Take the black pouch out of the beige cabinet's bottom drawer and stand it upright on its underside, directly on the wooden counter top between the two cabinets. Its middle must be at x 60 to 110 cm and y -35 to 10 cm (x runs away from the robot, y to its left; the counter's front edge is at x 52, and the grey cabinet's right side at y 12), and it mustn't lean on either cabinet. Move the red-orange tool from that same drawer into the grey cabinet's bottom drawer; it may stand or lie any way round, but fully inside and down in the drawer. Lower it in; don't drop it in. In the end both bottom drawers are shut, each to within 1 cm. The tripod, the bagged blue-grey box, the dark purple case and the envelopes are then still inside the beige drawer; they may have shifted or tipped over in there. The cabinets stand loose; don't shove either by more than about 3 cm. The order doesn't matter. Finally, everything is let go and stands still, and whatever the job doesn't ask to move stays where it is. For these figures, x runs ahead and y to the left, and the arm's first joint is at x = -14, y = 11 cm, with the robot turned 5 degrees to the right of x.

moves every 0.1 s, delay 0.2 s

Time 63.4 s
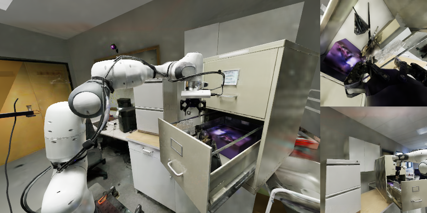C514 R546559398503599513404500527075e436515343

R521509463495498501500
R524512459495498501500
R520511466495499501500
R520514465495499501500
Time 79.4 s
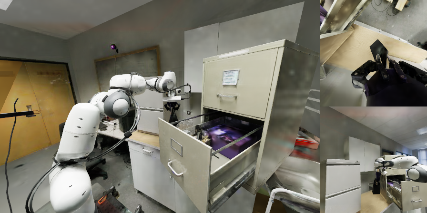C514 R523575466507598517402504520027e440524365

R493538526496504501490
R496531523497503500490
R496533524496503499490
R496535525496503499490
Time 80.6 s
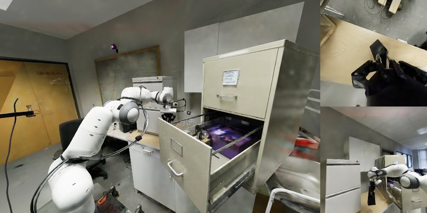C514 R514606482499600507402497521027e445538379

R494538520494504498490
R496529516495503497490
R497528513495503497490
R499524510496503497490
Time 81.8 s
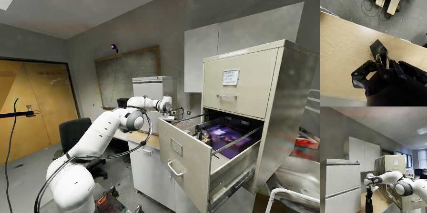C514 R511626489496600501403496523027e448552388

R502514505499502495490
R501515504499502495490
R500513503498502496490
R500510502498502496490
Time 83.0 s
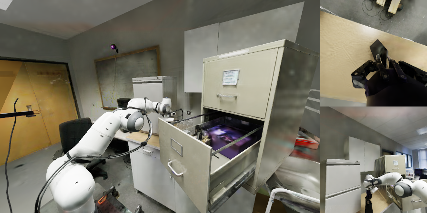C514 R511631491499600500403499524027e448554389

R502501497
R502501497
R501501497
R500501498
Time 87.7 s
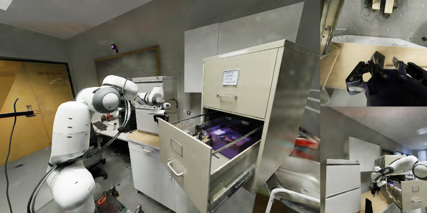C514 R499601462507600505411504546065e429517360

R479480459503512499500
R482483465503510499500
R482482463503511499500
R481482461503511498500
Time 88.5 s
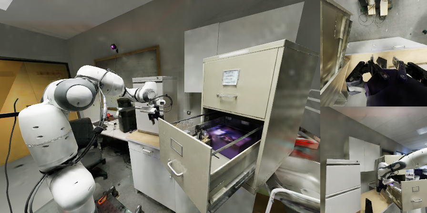C514 R489590443509599507421503561065e415509340

R484481454501512498500
R487484460501510499500
R487483458501511498500
R487483456501512498500
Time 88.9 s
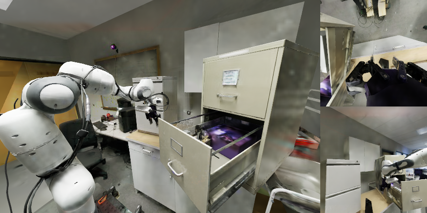C514 R484585433511599508427502568065e408508330

R487483452501513498500
R489486459501510498500
R490485457502510498500
R491486455502511498500
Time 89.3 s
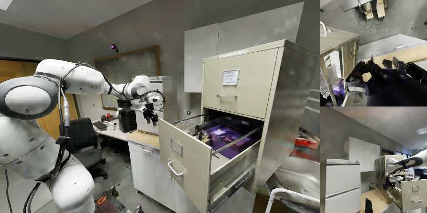C514 R481580422512599508434502575065e401509320

R492485450503512498500
R493487458502511498500
R497487456502510498500
R501488455502509498500
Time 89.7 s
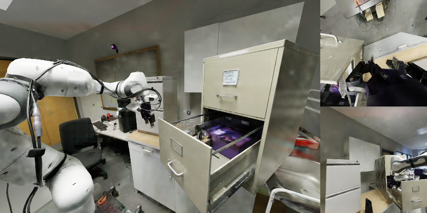C514 R478576411514599509441501581065e393511311

R505488451502509498500
R505490459501507499500
R510490459501506499500
R514491459500504499500
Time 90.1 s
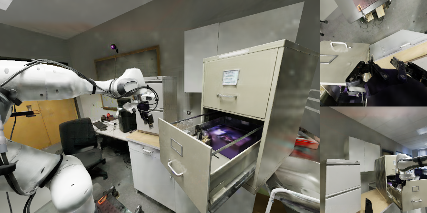C514 R479572399517598510448500585065e387514304

R520491456
R518493464
R520492464
R523492464
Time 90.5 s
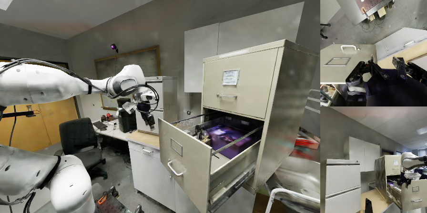C514 R483569388518598510452500588065e383517300

R524491464
R527491471
R529490479
R529491490
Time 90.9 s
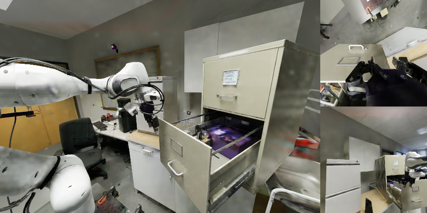C514 R489568378518598511452499588065e382518298

R530493498
R531495505
R532496509
R533496512
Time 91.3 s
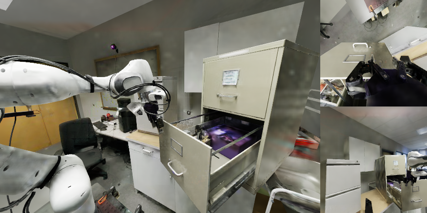C514 R494566374518598511452499588065e384517299

R534496513
R538496517501499498500
R542496520502499496500
R552496526504500493500
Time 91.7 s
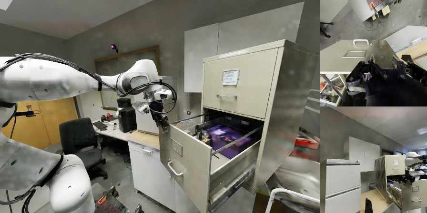C514 R499567376518598509452500588065e388514303

R563496532506500491500
R561496531506500491500
R566496534506500490500
R568496535506500490500
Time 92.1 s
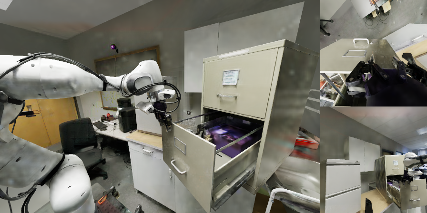C514 R505567379521597511452501588065e391513306

R570496537506500490500
R561496531505500492500
R562496532505500492500
R564496533506500491500
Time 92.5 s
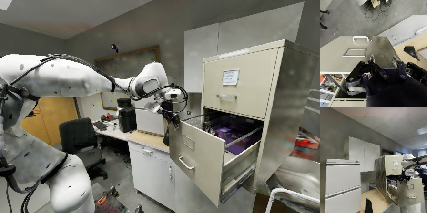C514 R515567385527595514452501588065e396511310

R567496535506500490500
R561496532505500491500
R563496533505500491500
R565496534506500491500
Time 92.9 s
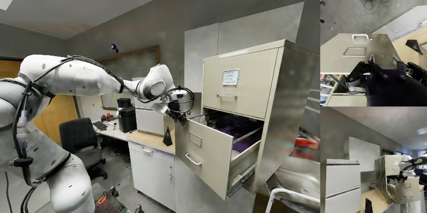C514 R526567391533593518452500588065e403509315

R568496536506500490500
R561496532505500491500
R563496533505500490500
R565496534505500490500
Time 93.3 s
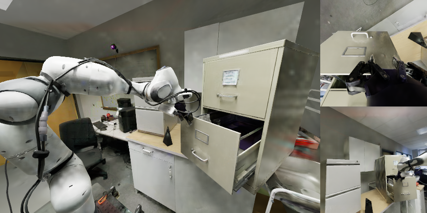C514 R538567397539589522452500588065e410508322

R568496536506500489500
R561496532505500490500
R563496534504500490500
R564496534504500490500
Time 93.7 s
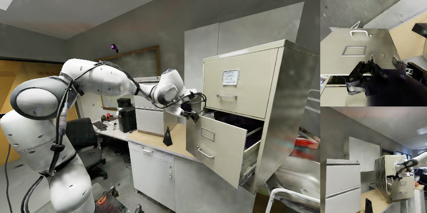C514 R549567403545586526452499588065e416508329

R563496534504500490500
R565496535503500491500
R567496536502500493500
R563496534501500494500
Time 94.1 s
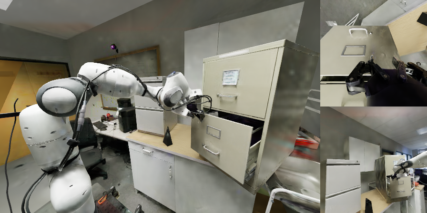C514 R559567408549583528452499588065e422510335

R560496533501500495500
R555496530501500495500
R550496527500500496500
R545496525500500497500
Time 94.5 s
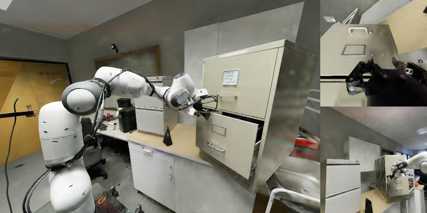C514 R571567415551581529452499588065e431513344

R543496524
R541496522
R538496521501500497500
R536497520501500497500
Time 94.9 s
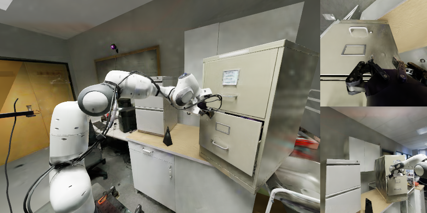C514 R578567419552581529452500588065e437517349

R531497517501500497500
R529497516502500497500
R527497516502500497500
R527497515
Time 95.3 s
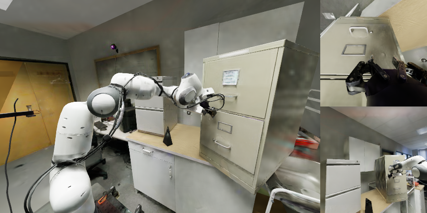C514 R583567421552581528452500588065e441520352

R527497515
R526497515
R526497515502500497500
R526497515502500496500
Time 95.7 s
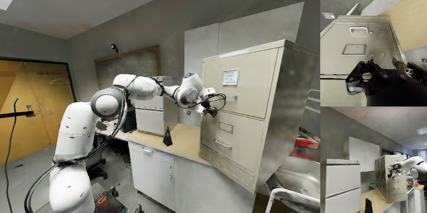C514 R585567422551581528452500588065e443521354

R526497515502500496500
R526497515502500495500
R526497515503500495500
R526497515503500495500
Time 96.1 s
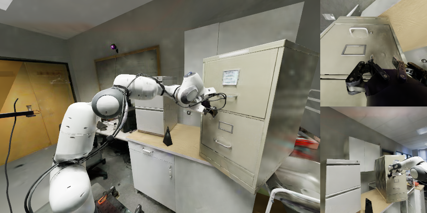C514 R585567422550582528452500588065e444521354

R526497515503500495500
R526497515503500495500
R514493508502500495500
R502489502502500495500
R489485495502500495500
R478482488502500495500
R468481483502500496500
R465486483
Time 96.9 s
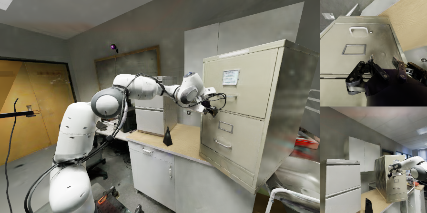C514 R585566422552581529452500588065e443521353

R465490484
R468494486
R473496488
R477497490
